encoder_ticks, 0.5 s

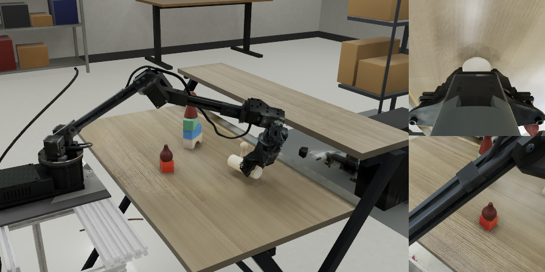R joints -32 53 -42 19 96 45, 391 -193 36, -5 42 -91, -99 -14 -1, 30. Camera -170 -907 498, 47 79 -39, 86 -51 1
1684,2651,1566,2269,3136,2565,30

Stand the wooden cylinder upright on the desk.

1685,2641,1546,2270,3181,2578,0
